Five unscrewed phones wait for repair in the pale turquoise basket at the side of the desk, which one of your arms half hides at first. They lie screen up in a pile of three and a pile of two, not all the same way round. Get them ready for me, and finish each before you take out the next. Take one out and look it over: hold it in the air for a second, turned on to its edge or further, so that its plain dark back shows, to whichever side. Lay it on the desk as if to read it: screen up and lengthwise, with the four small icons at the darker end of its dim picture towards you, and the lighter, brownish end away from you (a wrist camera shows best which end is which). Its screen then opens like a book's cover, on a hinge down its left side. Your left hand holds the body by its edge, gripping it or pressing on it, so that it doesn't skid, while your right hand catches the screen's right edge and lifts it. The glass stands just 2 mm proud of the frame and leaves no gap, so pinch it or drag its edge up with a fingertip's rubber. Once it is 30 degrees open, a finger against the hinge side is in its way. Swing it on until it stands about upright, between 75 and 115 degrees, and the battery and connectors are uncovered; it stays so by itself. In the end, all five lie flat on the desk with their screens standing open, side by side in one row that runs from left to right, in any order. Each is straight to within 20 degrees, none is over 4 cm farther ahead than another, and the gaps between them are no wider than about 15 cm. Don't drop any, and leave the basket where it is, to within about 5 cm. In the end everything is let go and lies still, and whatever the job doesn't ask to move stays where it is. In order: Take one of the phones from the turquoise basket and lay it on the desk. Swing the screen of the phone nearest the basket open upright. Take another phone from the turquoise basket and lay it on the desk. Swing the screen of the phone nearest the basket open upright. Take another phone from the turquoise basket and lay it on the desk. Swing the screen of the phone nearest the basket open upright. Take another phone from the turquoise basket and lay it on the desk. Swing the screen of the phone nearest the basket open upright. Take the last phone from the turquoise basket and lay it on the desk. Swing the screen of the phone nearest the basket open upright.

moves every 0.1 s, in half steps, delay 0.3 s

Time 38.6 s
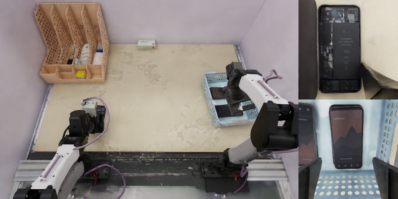C562 R601697344550587503508500400088 L432713332506566575600500492072

R498544518503494502500 L502498501501502498517
R499542521505496503500 L502496504503502499517
R500548516 L502494504503502499515
R498546511 L502494504
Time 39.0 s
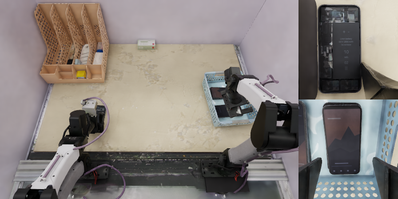C562 R601702343550587505510500400088 L432713332506566575600500492073

R497536512 L502488508505502499500
R497528512 L502484513507502500500
R496526510498498503500 L504478516510502499500
R496528507 L502474520513502498500
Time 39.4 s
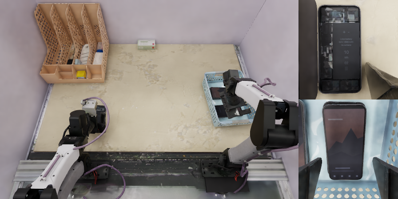C562 R601707344550586506510501401088 L432713332506566575600500492087

R495528504 L504470524514502499500
R496526502 L503468525515502498500
R496522502 L503468525514502499500
R497518505 L503468525514502499500
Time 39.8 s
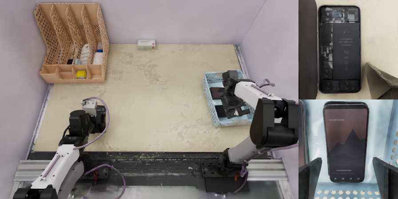C562 R601708344550586506510501401088 L432713332506566575600500492087

R497516505 L503468525514502499500
R497516505 L503468525514502499500
R497514505 L503468525515502498500
R495510504 L503468525515502498500
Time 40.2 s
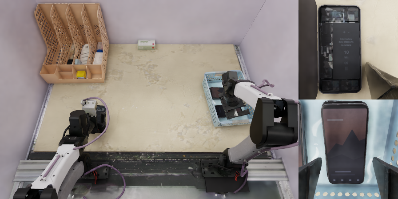C562 R601709344550586506510501401088 L432713332506566575600500492087

R496504502 L503470525514502499500
L502474520512500500500
L501482514507500500500
L500488507
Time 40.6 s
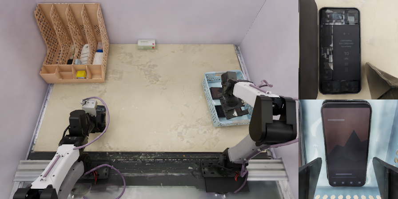C562 R601711345549587506511500401088 L432712333506564576600500492087

hold
hold
hold
hold
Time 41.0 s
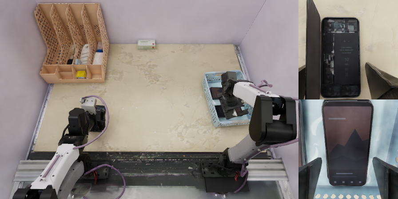C562 R601711345549587506511500401088 L432709335506562578600500492087

R500498500500500500460
R500498500500500500460
R500498500500500500460
R500498500500500500460 L501504498
R500498500500500500460 L501504498
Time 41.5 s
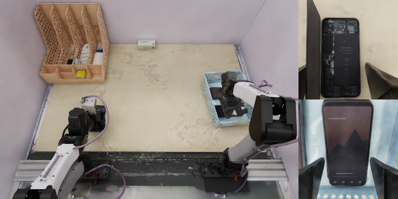C562 R601711345549587506511500401070 L432709335506561579600500492087

R500498500500500500460 L501504498
R500488500 L501484503502500501500
R500478500 L500466507504500500500
R499450486493500500490 L498434503
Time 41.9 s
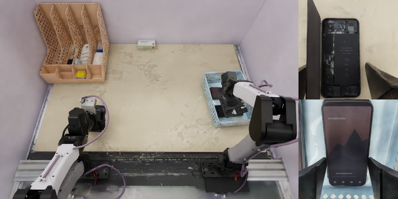C562 R601711345549587506511500401070 L432709335506561579600500492087

R498422473488500500490 L495414497498500499500
R499390478491500499490 L488406481488500500500
R501370487 L480412464477500500500
R499364495500500500490 L482438449469502500500
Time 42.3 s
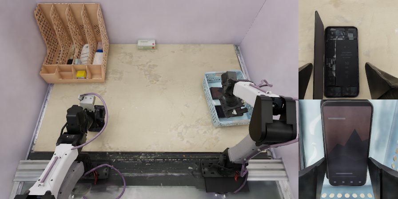C562 R600709343548588502511496401070 L432699338506557582600501492087

R496368495501498503490 L490456443467504501500
R479372508512492515490 L524490442471506498500
R464374520524486526490 L551512444477506500500
R439368542549476542490 L576526445484504500500
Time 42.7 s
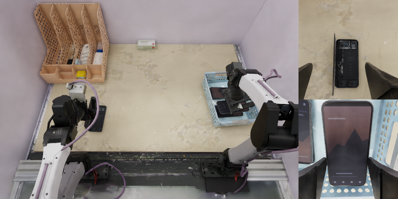C562 R600692344547588503512497401070 L428679337505557582600501493087

R421360564570468554490 L585524449489498498500
R404352580593460566490 L576518455496486500500
R395342600613454572490 L568520462497478501500
R391338609629452572490 L558520470499474502500
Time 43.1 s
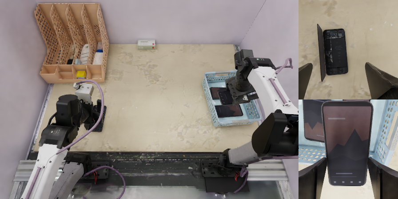C562 R594676348532593519519514403070 L442679330516563576598500480087

R390342607639452568490 L551514477502470501500
R391354598646452564490 L530504490506468501500
R394348592656454560490 L514498499509470501500
R394354574660458560490 L491496506509472501500
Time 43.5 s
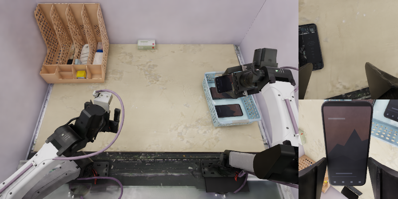C562 R581661357497578563520562424070 L458681322520565574597499475087

R389358554669458561490 L480498509506478501500
R386392541657462561490 L480498506505484503500
R381424530648462560490 L482500506502488504500
R381470526619464554490 L484500504502488504500
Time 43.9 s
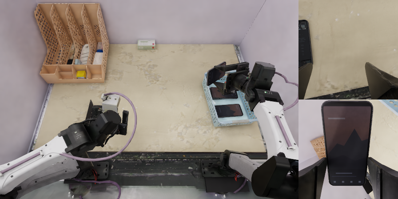C562 R572659367476545586509589456070 L462681321514564576598499483087

R386512517592466549490 L484500504502490504500
R400504500582470543490 L485502502502492504500
R413484485574474536490 L489502503502496504500
R430458476568478530490 L493504500
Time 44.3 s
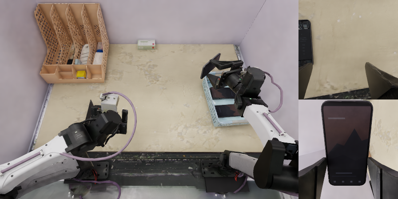C562 R566661375468521592500597478070 L461681322512563577599498486087

R447432472563482524490 L497504501
R465412474557486518490 L498504499
R481398481552492511490 L501506498
R489400487545494507490 L501504498
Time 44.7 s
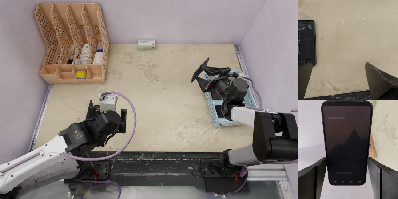C562 R557671376461508592490599487070 L460680322509562578599500488087

R489420487536494506490 L501504498
R489434487528494503490 L499504497
R490440489526494504490 L501504498
R490448489524494503490 L501504498
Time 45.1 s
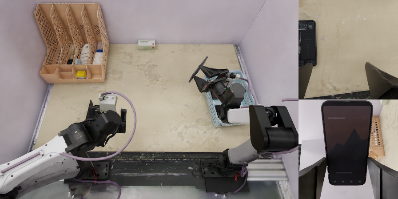C562 R556666375459497591487599497070 L460680322509562578599500488087

R492452490521496501490 L498504499
R495460492519498500490 L498504499
R498472496513500498490 L498504499
R501478498510500499490 L501504498
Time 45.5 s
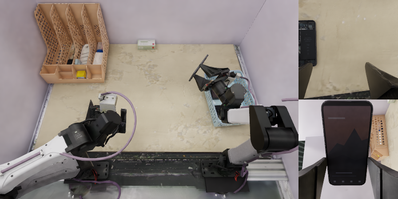C562 R555662374458491590485599503070 L460680322509562578599500488087

R501486498 L501504498
R502490501
R502494501
R502496501
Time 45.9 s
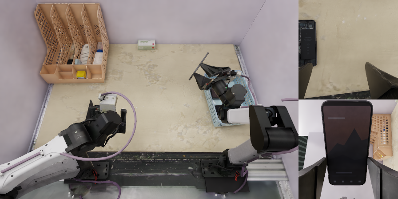C562 R555660374457487589485599508070 L460681322509562578599500488087

R503496502
R502498504
hold
R502502504
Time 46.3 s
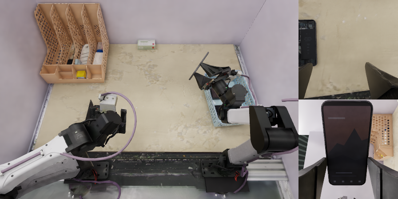C562 R555659374457486589485598509070 L460681322509562578599500488087

R502502504
R502502504
R501504503
R501504503
R501506503
R502506501
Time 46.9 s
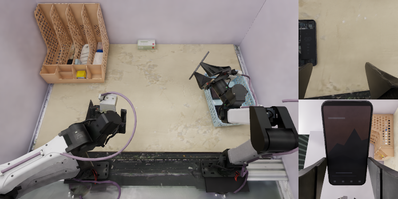C562 R555658374457485589485598509070 L460681322509562578599500488087

R502506501
R500504500
R500504500
hold
hold
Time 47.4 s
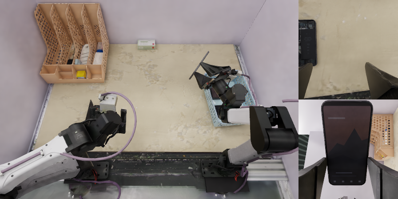C562 R555658374457485589485598509070 L460681322509562578599500488087

hold
R493502493497502493490
R488502485494504487490
R471498463487506464490
R456496442482508445490
R436514421469510416490
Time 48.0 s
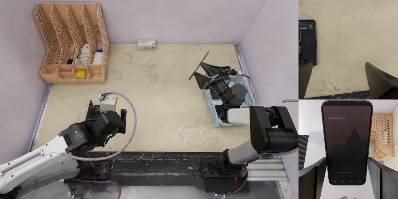C562 R555659374457487589486599507070 L460681322509562578599500488087

R429544412457512394490
R428598411442512376490
R431650406431512360490
R436694393423506345490
